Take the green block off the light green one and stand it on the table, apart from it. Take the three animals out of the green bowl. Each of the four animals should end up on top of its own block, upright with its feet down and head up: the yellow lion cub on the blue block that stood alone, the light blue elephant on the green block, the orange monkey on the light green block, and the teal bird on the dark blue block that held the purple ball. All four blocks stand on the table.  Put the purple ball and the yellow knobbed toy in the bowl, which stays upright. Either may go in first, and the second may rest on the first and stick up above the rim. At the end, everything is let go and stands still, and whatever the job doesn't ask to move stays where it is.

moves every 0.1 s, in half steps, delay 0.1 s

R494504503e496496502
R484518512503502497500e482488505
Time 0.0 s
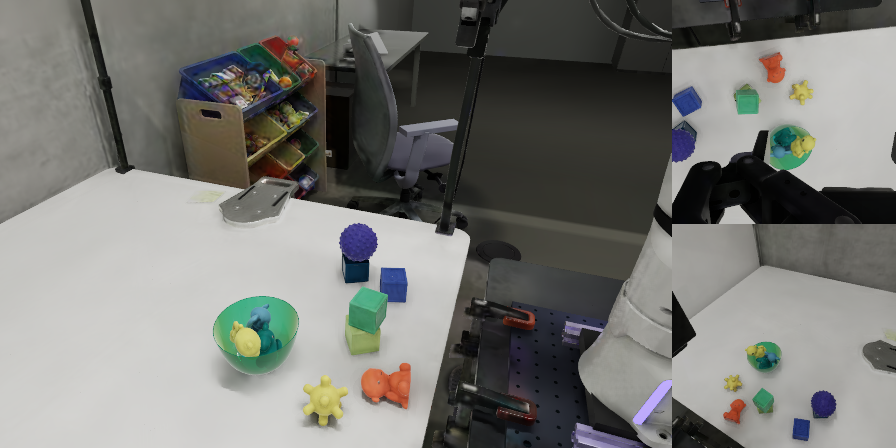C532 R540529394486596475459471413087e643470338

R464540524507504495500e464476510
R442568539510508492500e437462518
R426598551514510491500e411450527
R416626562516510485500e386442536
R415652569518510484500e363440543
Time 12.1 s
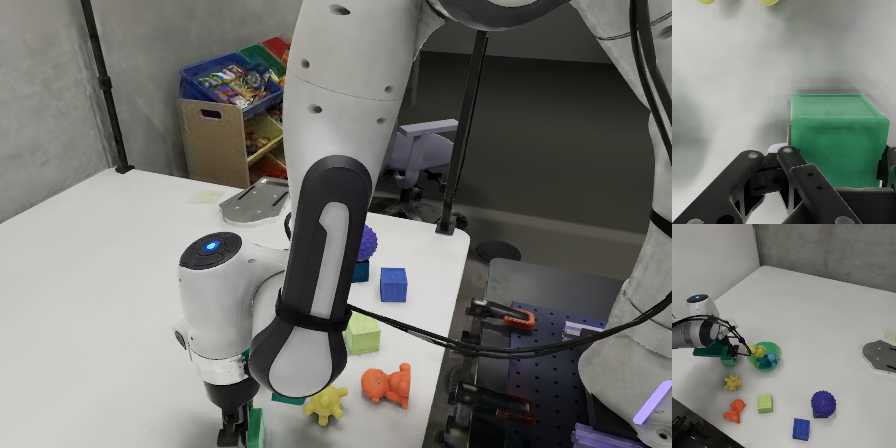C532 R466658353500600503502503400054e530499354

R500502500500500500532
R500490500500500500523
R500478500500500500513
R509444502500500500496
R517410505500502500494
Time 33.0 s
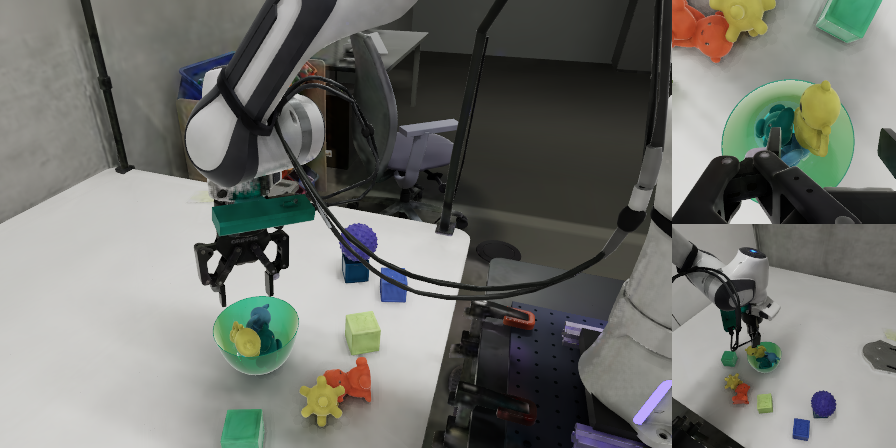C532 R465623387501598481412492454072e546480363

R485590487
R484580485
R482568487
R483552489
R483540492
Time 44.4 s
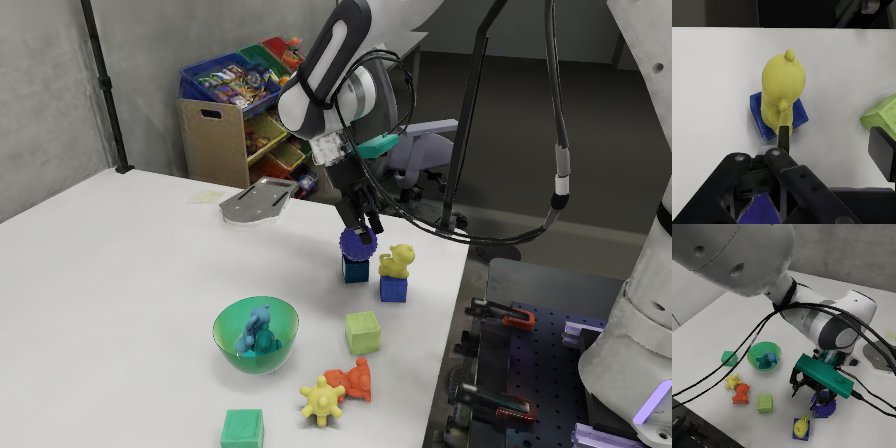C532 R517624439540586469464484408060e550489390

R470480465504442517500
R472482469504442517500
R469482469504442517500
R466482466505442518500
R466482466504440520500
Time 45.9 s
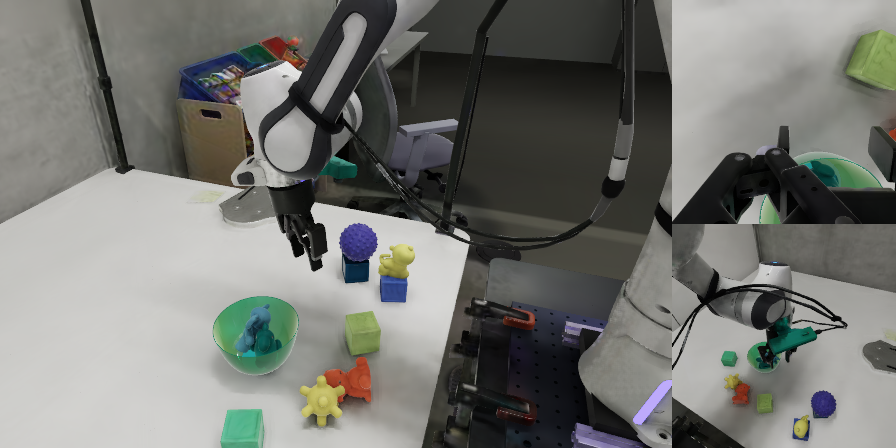C532 R486624418515599501559492420060e553478378

R458506469504442520500
R463508475505442518500
R466510477505442518500
R466512477505444518500
R468514479504448517500
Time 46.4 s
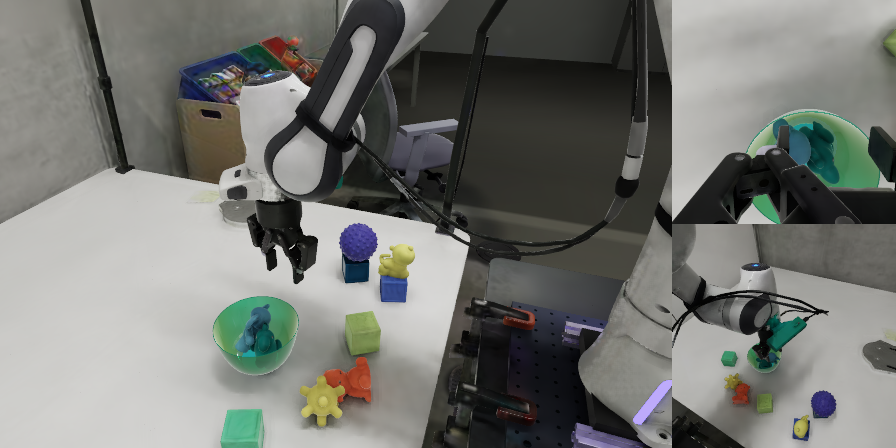C532 R476626411498600505583504445060e553479377

R472514483503456514500
R477514487503462511500
R480512490503468508500
R484510491503472508500
R484510491503474506500
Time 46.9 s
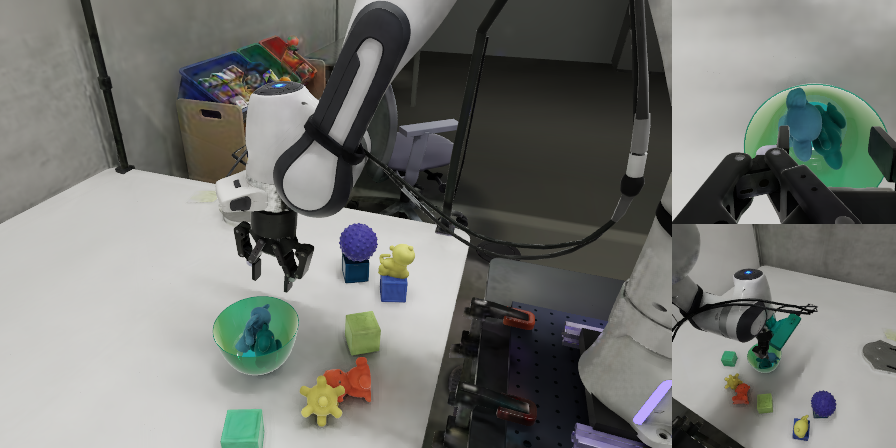C532 R471628407489599504592512462060e552480379

R487510491503476506500
R487510491503476506500
R490508493503480506500
R494506497503484503500
R499506499503488500500
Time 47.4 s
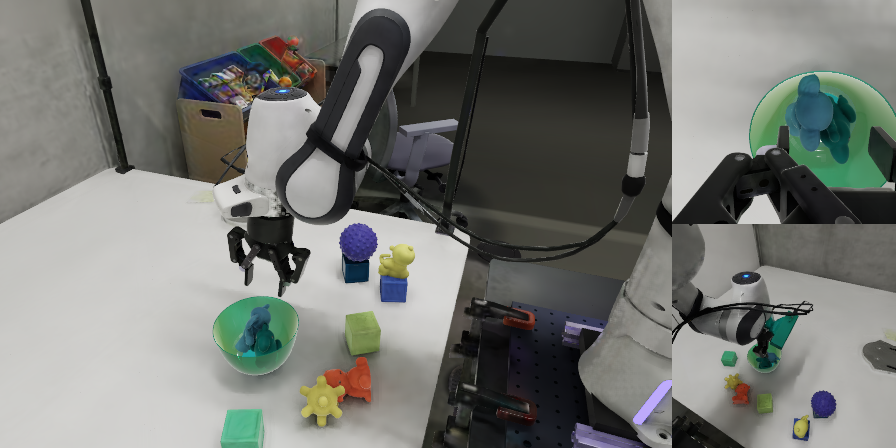C532 R469629406485599503594515470060e552481381

R500504500503490500500
R500502500503490500500
R500502500503490500500
R501502501503492500500
hold
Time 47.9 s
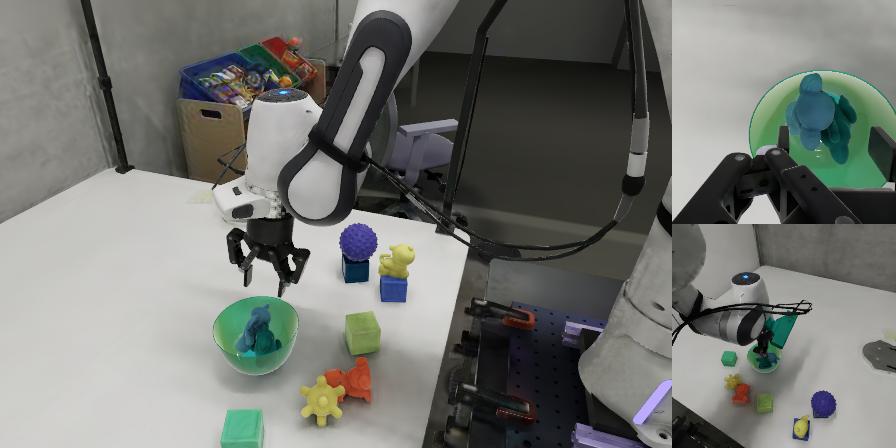C532 R468629406485599504595516474060e552481381

hold
hold
hold
hold
R493530502498510496500
R487558502498520493500
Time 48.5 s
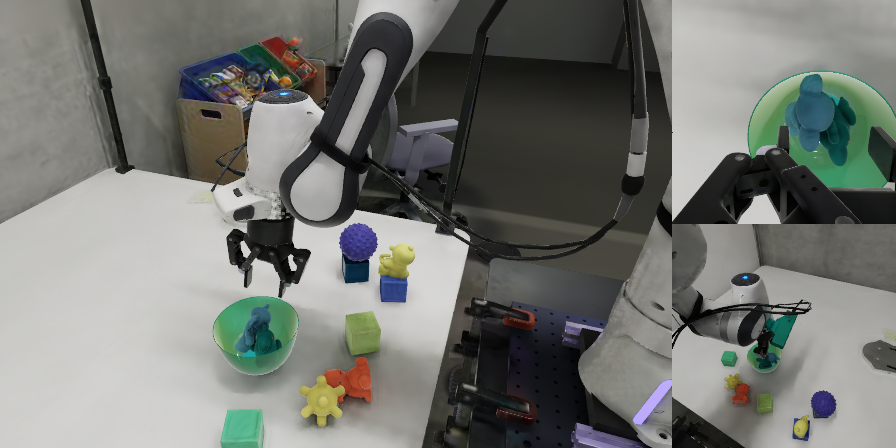C532 R469630406485599504596516475060e550483382

R482572505498526493500
R476578505500520494500
R473572505500514497500
R475562507501510499500
R478542509501508499500
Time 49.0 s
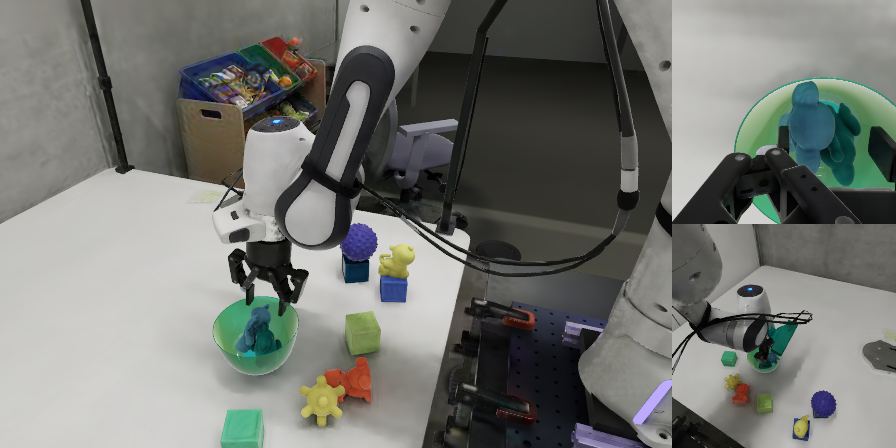C532 R468642405488599503594512467060e545489383

R481532509503508500500
R481526509503506500500
R483524509503506500500
R485522508503506500500
R486522506503506500500
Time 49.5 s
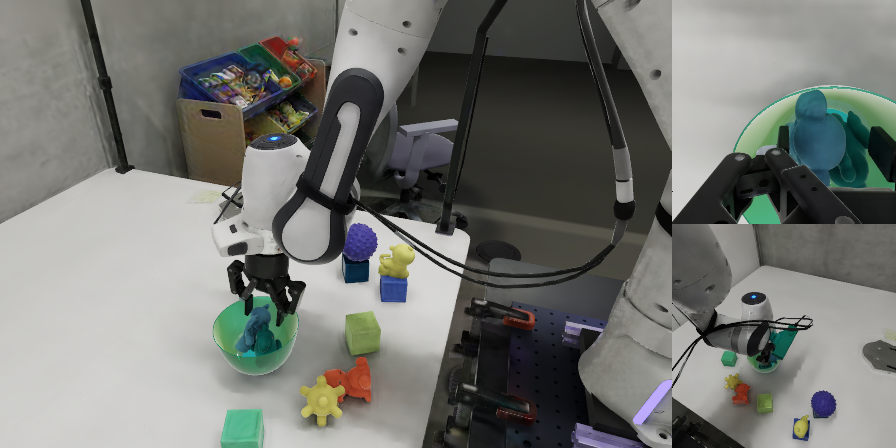C532 R467647406488599503593512467060e542494384

R486522506504506498500
R486518506504506498500
R486516506504506498500
R486514506
R486510506
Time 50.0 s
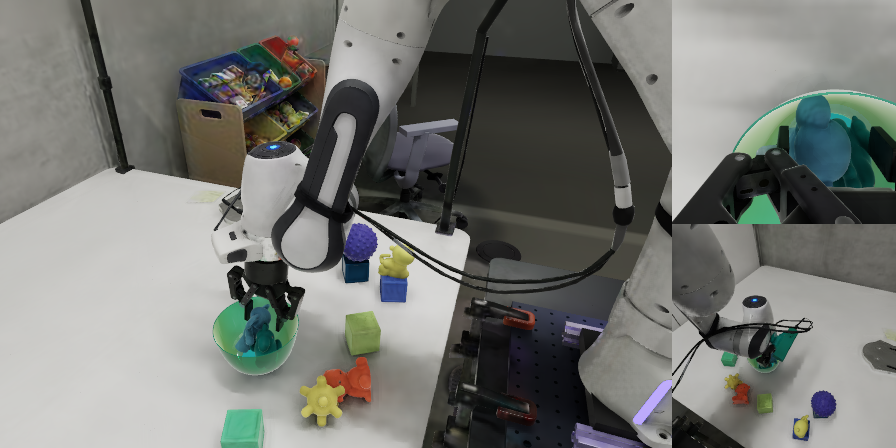C532 R467649406488599503593512466060e540496384

R489508506
R489504506
R489504506
R489502506
R489502506
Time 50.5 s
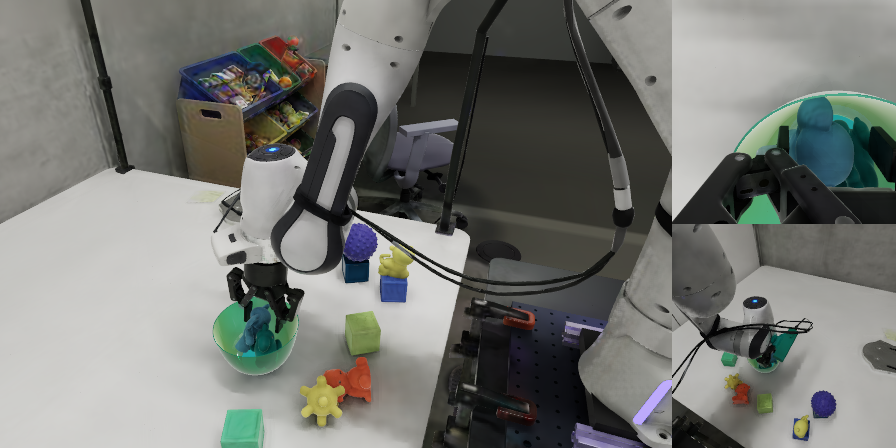C532 R466650406488599503593512466060e539497384

R492502503501504499460
R496502502501502499460
R499502501500500500460
R503500503500500500460
R503500503499500499462
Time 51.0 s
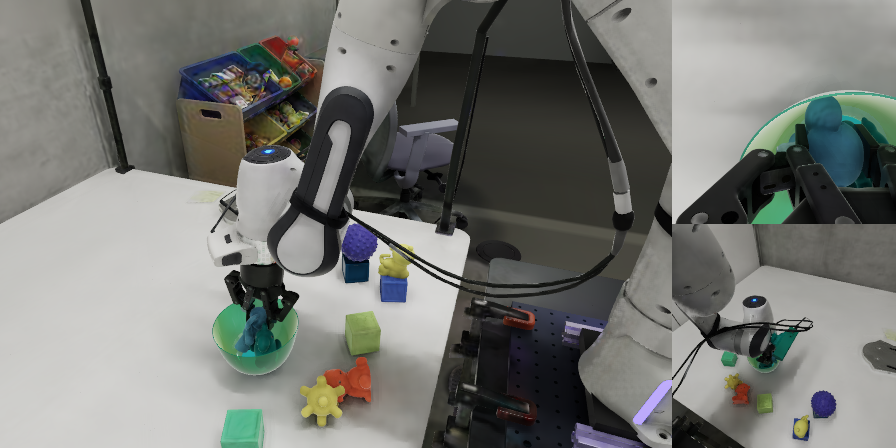C532 R465650407488599505593513465032e539497383

R504500501499500499467
R504500501499500499467
R504500501499500499467
R504500501
R504500501
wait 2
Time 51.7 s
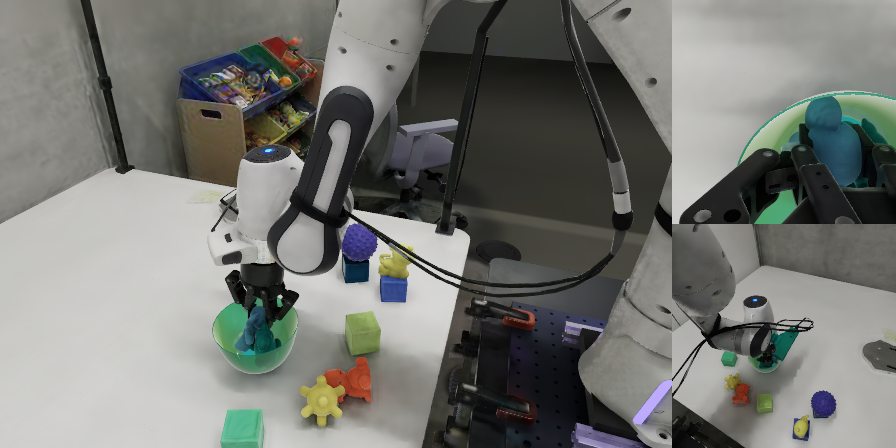C532 R465650407488599505592513464032e539497383

R501500496
R500500494
R500500494
R498500496
hold
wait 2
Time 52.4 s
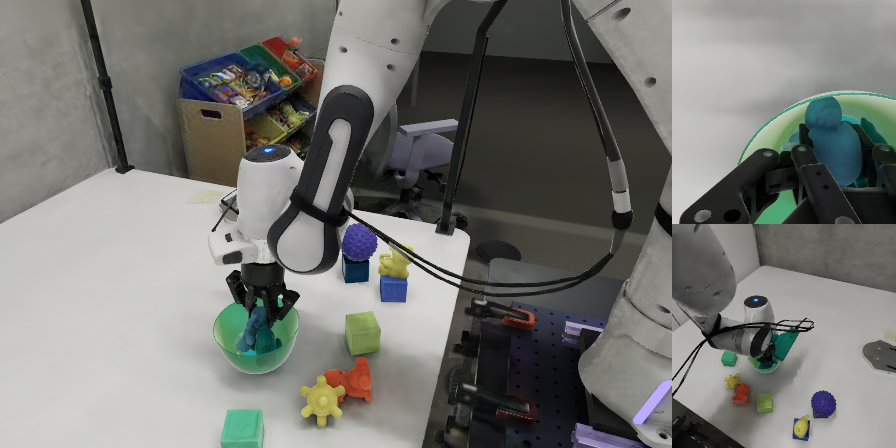C532 R465650407489599504593512464032e539497384

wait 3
R499482501
R496466502
R496448502
R496434504
R497410503
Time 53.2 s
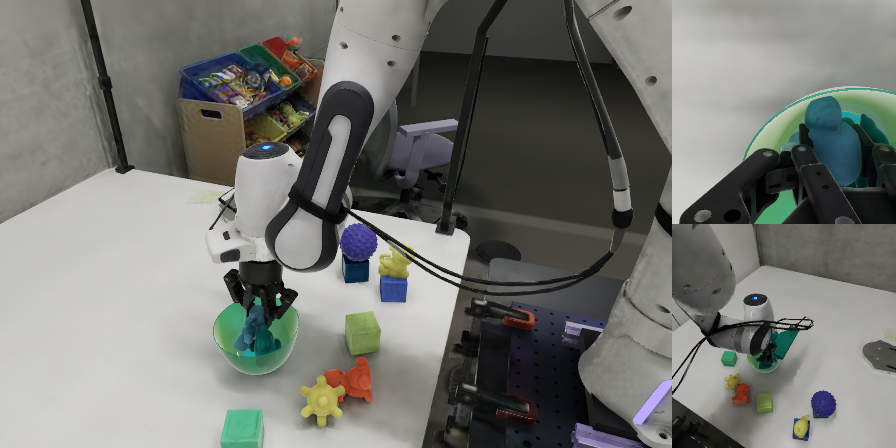C532 R464647406489599504593512465032e541495383

R501394499
R509372476507498495490
R516356455514494491490
R522376428522492485490
R527398411529492483490
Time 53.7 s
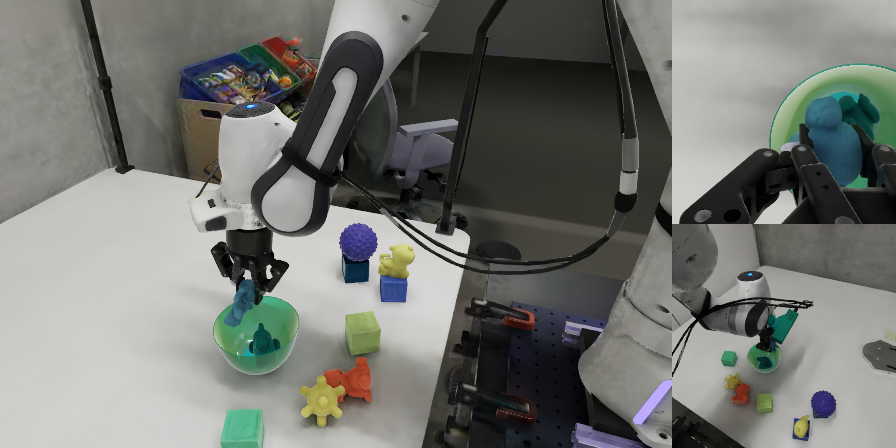C532 R462629403492599508595510469032e546485377

R528432419526494486490
R528460419529494486490
R526476424532494483490
R523484437529496486490
R519486428529496486490
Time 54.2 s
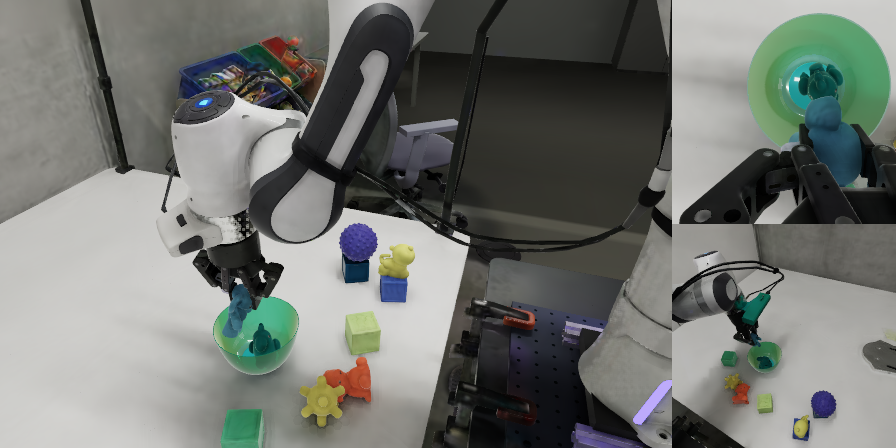C532 R465623386502597525598503479032e547478362

R514484426529494489490
R509484425529494489490
R504494422529494489490
R501504425529494489490
R497514432528494490490
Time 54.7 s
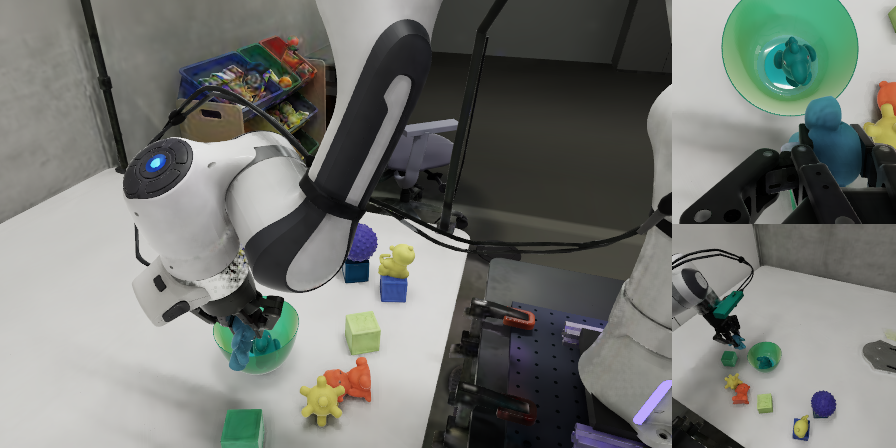C532 R468622372509592539599497485032e546479352

R494516456520498496490
R491518468517498496490
R492518476517500496490
R491514478517500496490
R489514474515500498490
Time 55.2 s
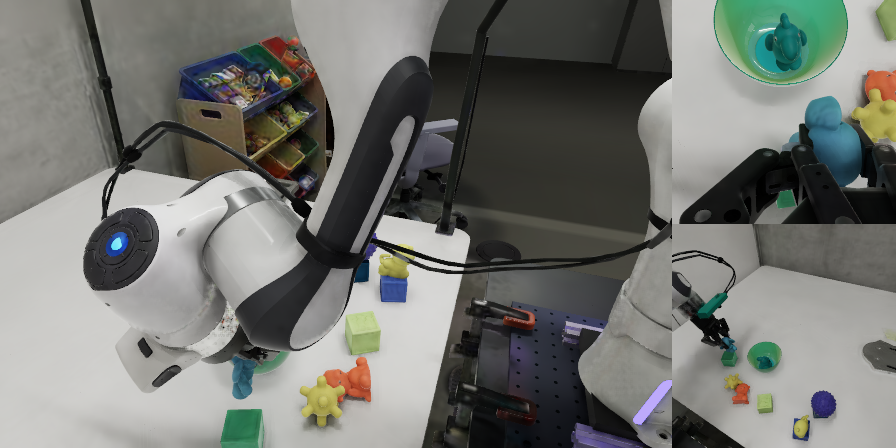C532 R470626363513586550599491490032e542483344

R489512474514500499490
R489510476511500499490
R491508481511500499490
R492506482510500501490
R492506482510500501490
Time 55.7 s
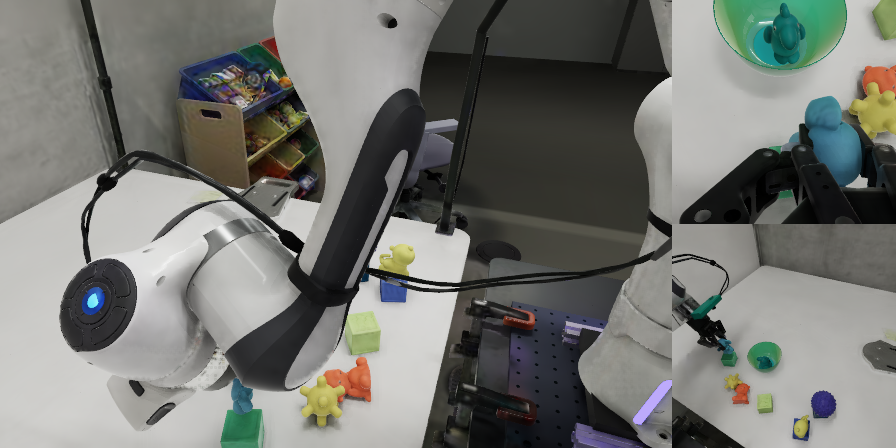C532 R469628359515582555599488491032e539486340

R492504482510500501490
R492502488509502502490
R492500490506502503490
R491500495504504504490
R493498496503504506490
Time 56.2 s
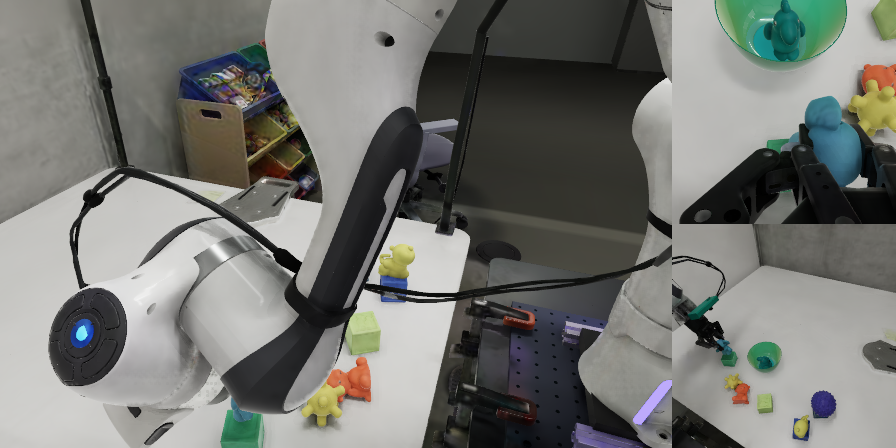C532 R469629357515580557599487492032e538488338

R493498496503504506490
R494496497503502506490
R494498497
R497498497
hold
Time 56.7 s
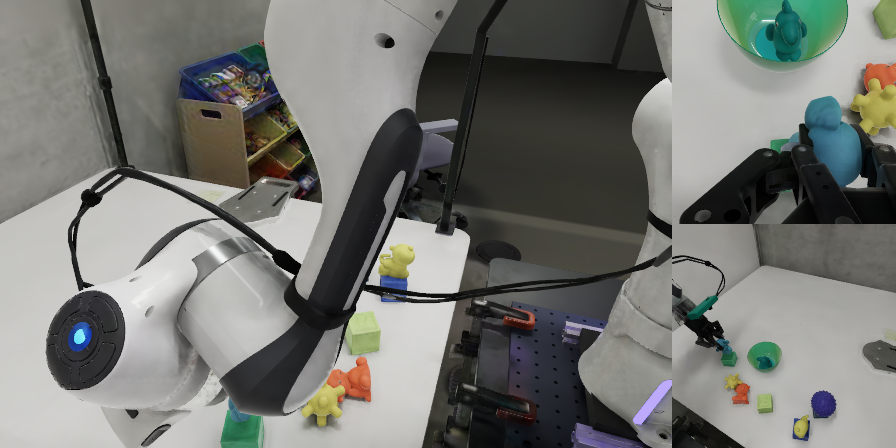C532 R469629356514580558599489491032e538488338

hold
hold
hold
hold
hold
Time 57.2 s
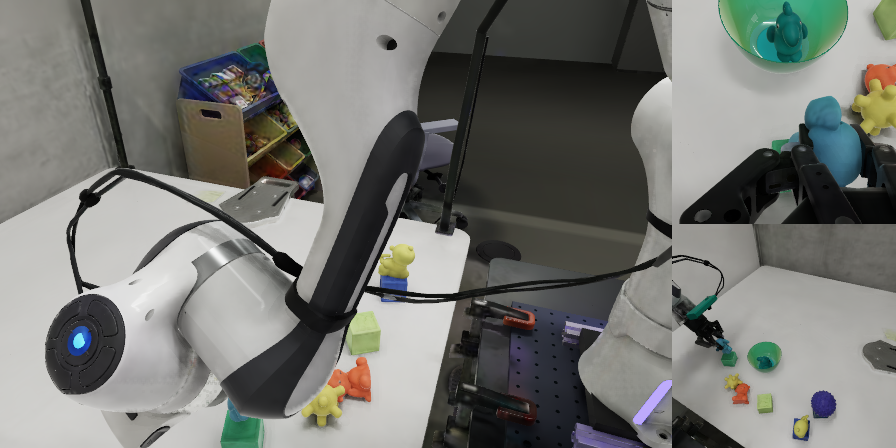C532 R469628357514580559599490491032e538489337

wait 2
R500518500498500493490
R501534501498498487490
R499542501497498489490
R499544501498498490490
R499532501498500493490
R497518500497500494490
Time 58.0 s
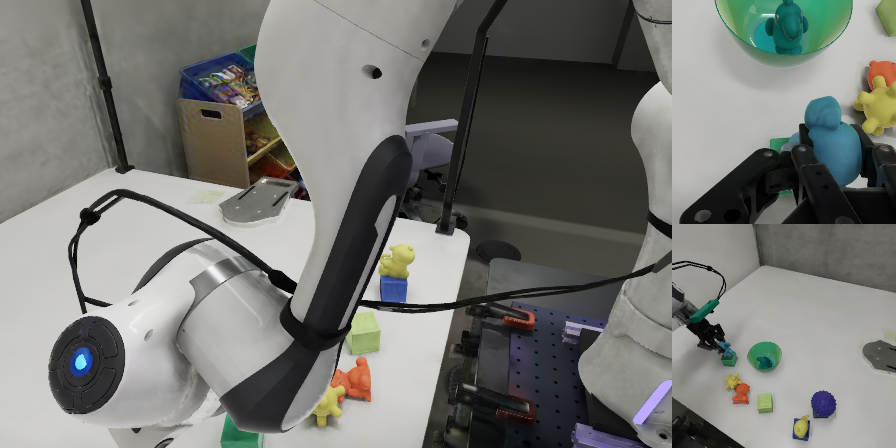C532 R469634357516579559599487492032e535492337

R497506500
hold
hold
hold
hold
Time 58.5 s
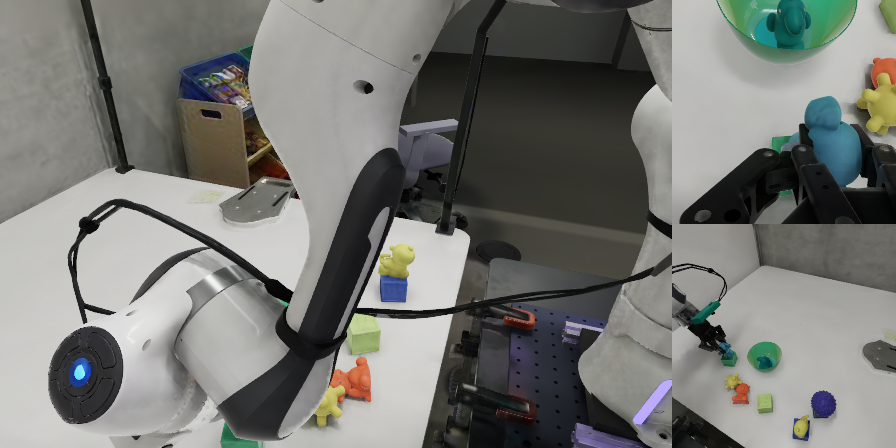C532 R468635357516579559599486492032e534493337

hold
R504506496
R504510493
R504514493
R504516493
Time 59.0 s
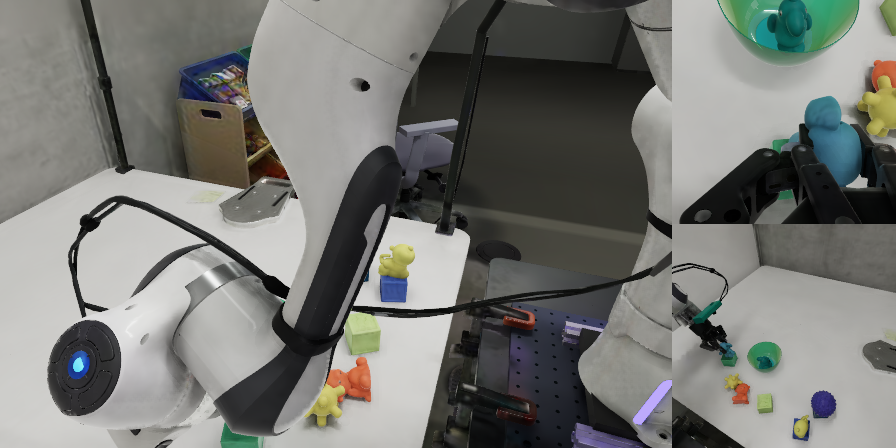C532 R468635358517579559599485492032e534493337

R503514494
R501512493
R501508493499502501540
R501506493499502501540
R501504493499502501540
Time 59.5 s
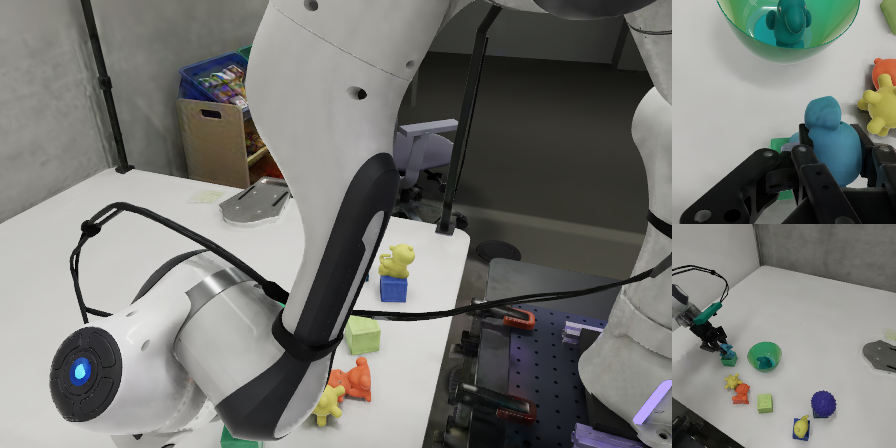C532 R469637358517579559598485492036e534494337

R501504493499502501532
R500504494499502501523
R500504494499502501513
R497494492
R497486486
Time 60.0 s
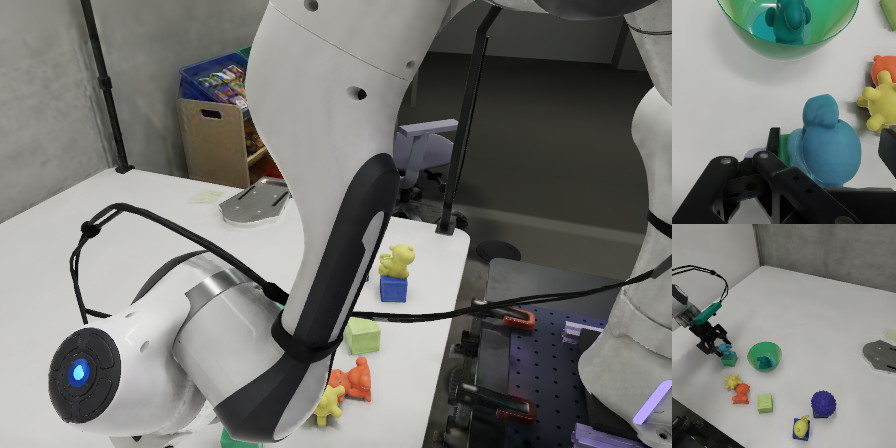C532 R469637357517579558598485492073e534494337

R490458475500500500490
R487432469500500500490
R490434505490500502493
R496446545479498505500
R506464573475498507500
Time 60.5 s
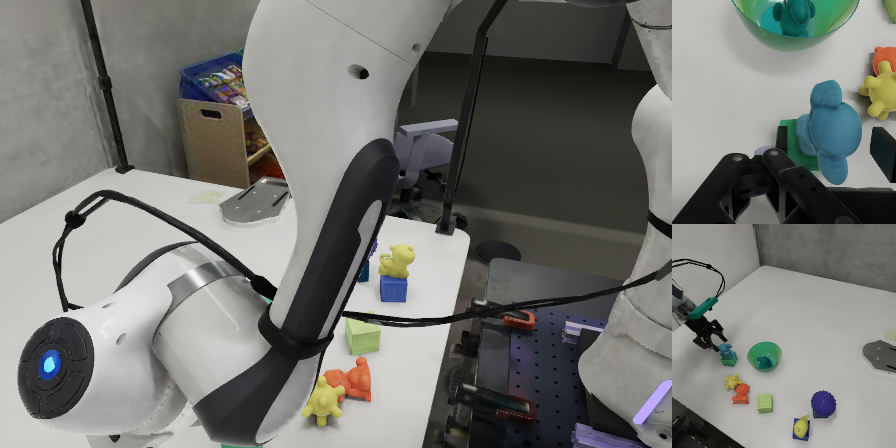C532 R465631354516582555599486492063e535492339

R516482596472498507500
R523490599472498507500
R524492595472496507500
R524492590471496508500
R521492587469496510500
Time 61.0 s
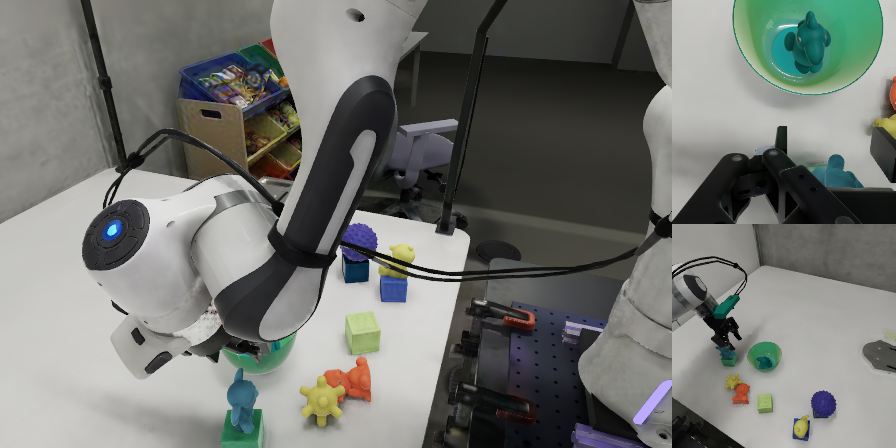C532 R464631371512590542599490492063e538487350

R519490580471494511500
R519488556479494508500
R519488542480494507500
R518490527485494505500
R515490522485494505500
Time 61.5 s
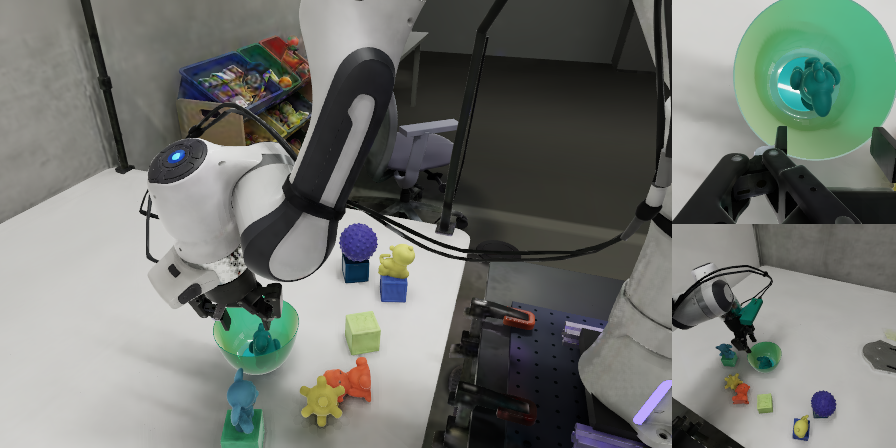C532 R465632387507596527600494494063e541485363

R515490522487494505500
R515490519489496503500
R515488516490496502500
R513488512492494503500
R512490511492494503500
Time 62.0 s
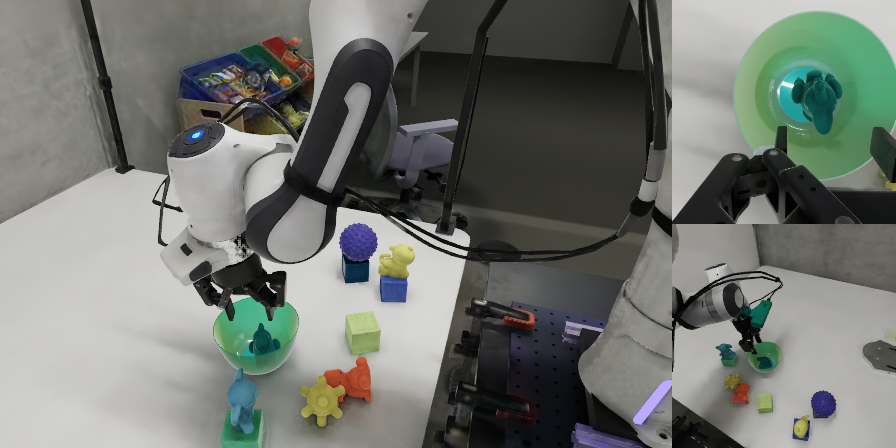C532 R465632392505598521600496494063e542484368

R512490511492494503500
R513490509492496503500
R513492504494496503500
R513492498496494502500
R512492492499494501500
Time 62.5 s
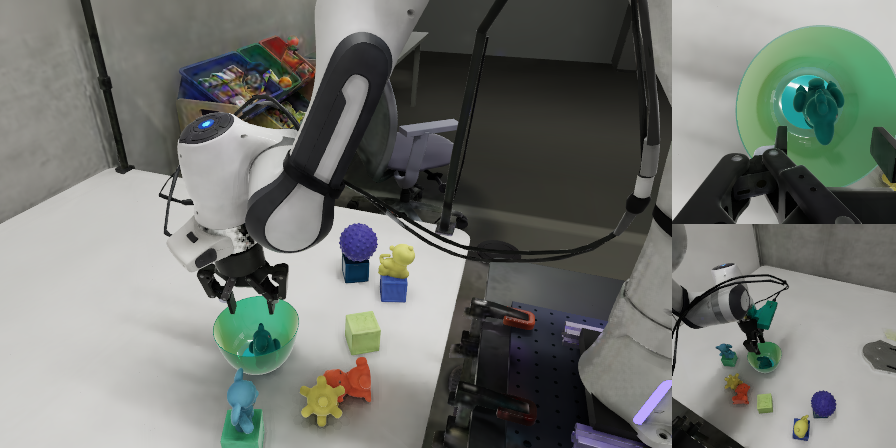C532 R465632395504598518600497494063e543484370

R512492490
R511492491
R512492492
R511490494
R510490495
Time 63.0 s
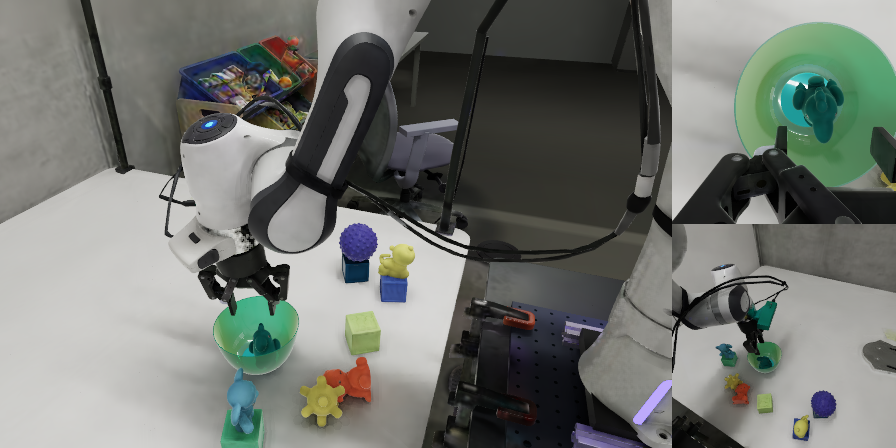C532 R466632394503598517600497496063e544484370

R507490498
R503494500
hold
hold
R499504501
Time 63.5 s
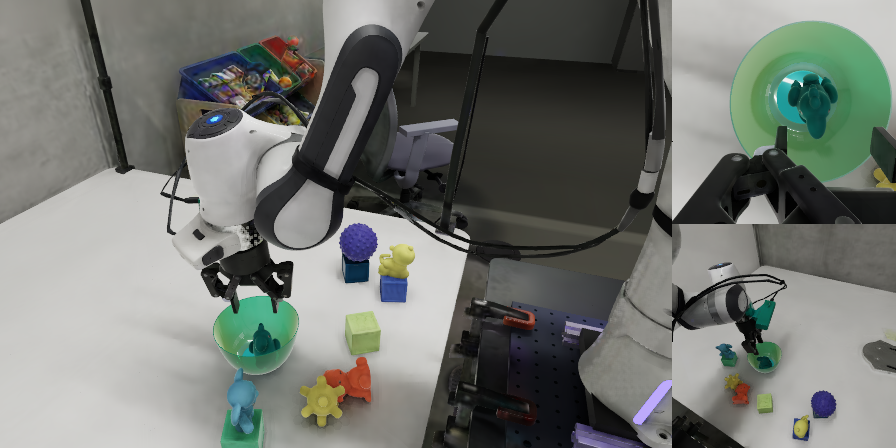C532 R467630394503598517600498497063e545482370

R499504501
R497504503
R497504503
R497504503
R497504503
R497504500
R497504500
R497504500
R497504500
R497504500
R496502502
R496502502
R496500502
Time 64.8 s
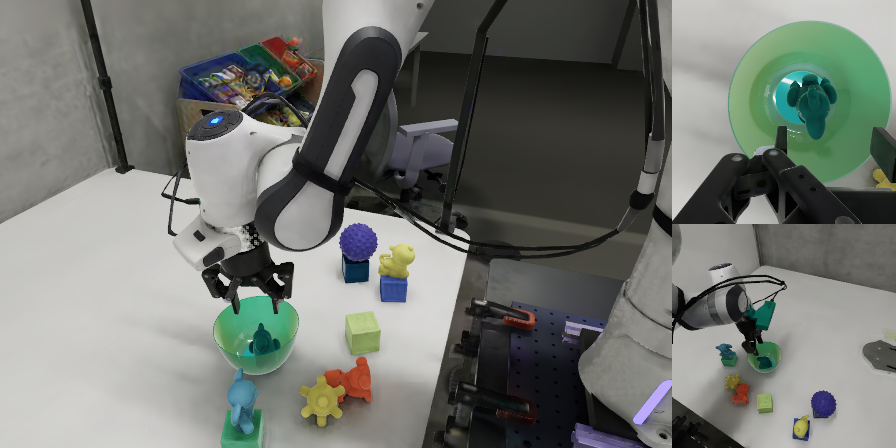C532 R467631394503598517600497497063e545483370

hold
hold
hold
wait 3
R502530504
R502560510499498499500
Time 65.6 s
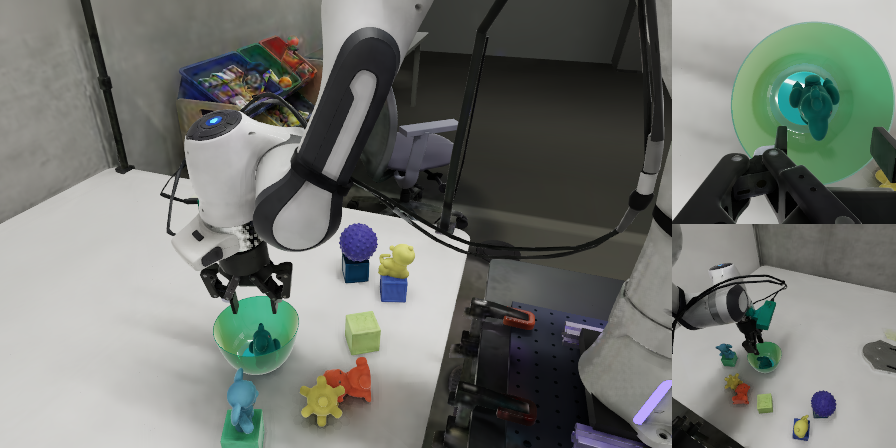C532 R467631394503598517600498497063e544484370

R501572511
R501582514
R496582516
R494570516
R494560516504494501500
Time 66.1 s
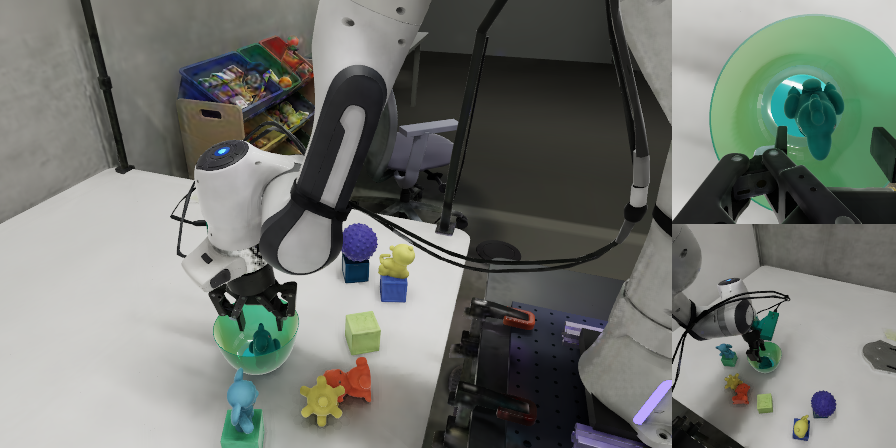C532 R468644396504599515600497496063e539491372

R494544513504494501500
R493534510504496501500
R493522507
R493514507
R495508506
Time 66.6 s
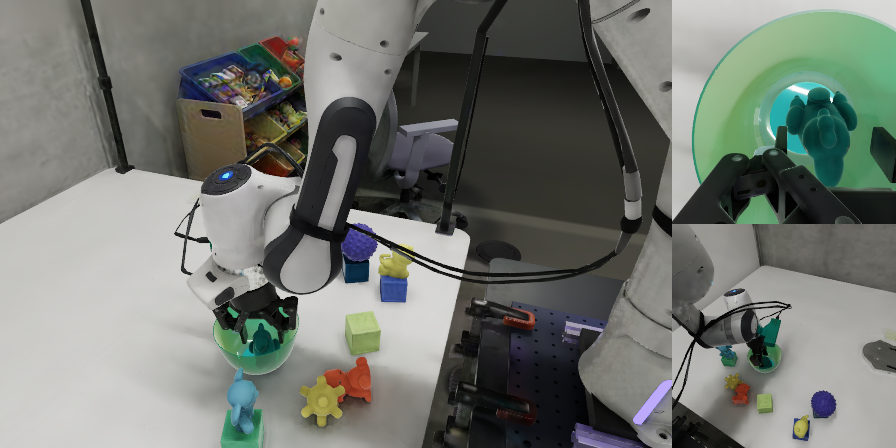C532 R468651397504599516600496497063e535496373

R497502506
R497500506
R499500504
hold
hold
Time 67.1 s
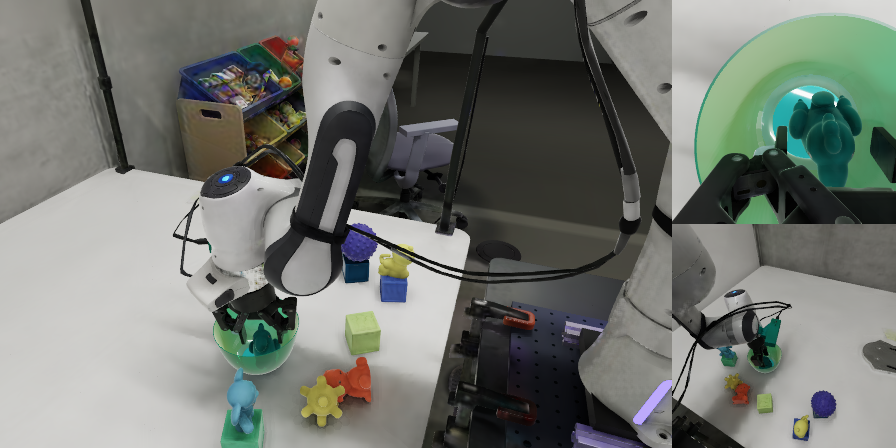C532 R467652398503598517600497498063e534497373

R500500500500500500460
R500500500500500500460
R500500500500500500460
R500500500500500500460
R500500500500500500460
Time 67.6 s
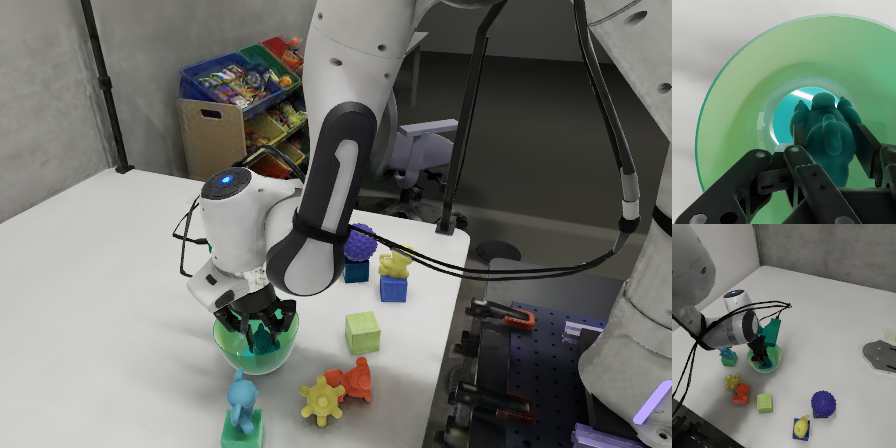C532 R467652398503598517600497498035e534497373

R500500500500500500469
R500500500500500500473
R500500500500500500473
R500482500500500500473
R500466500
R501434499
R503404497
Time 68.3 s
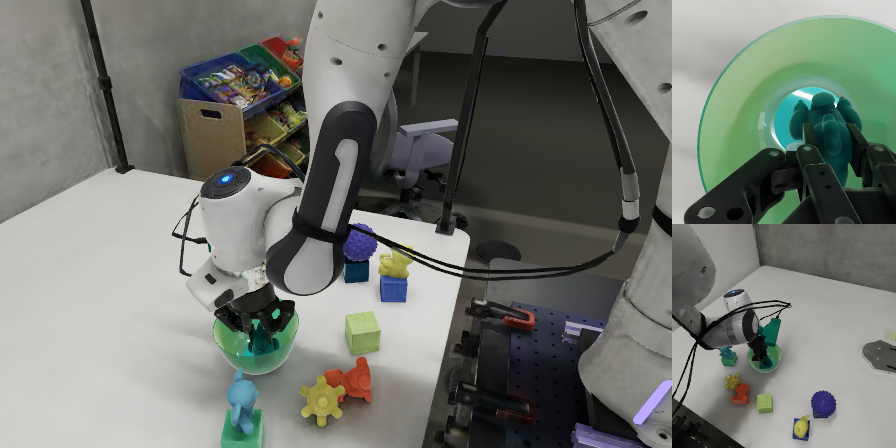C532 R466650398502598518600498498026e536495373

R511370497
R521348495
R542350511497506494490
R558362526497514494490
R576404545498524493490
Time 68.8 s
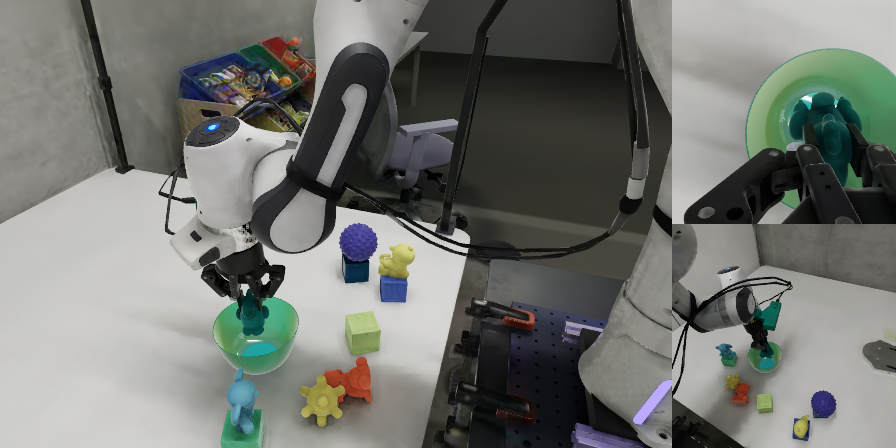C532 R464629402502598520600500495026e544485372

R586442554498530493490
R582470550498530493490
R580486552500532494490
R577490555500534494490
R575488555500534494490
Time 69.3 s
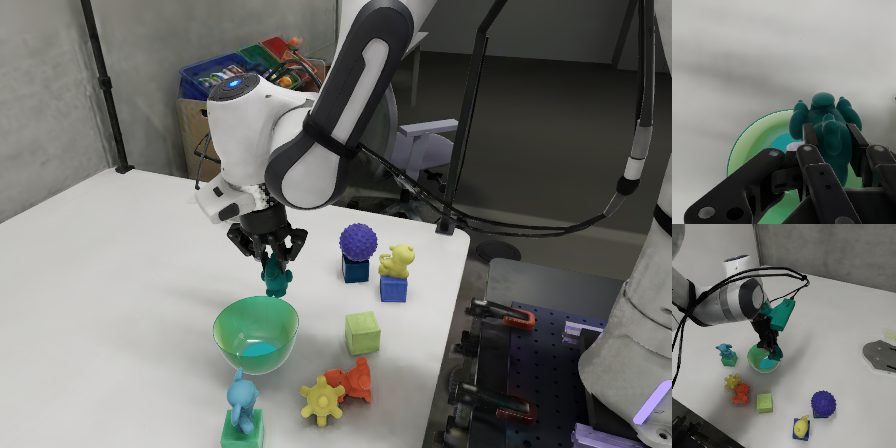C532 R475623415507597522597498477026e551479373

R575492558501534496490
R573494559501536496490
R572498555501534496490
R560524541500530497490
R549550529498524496490
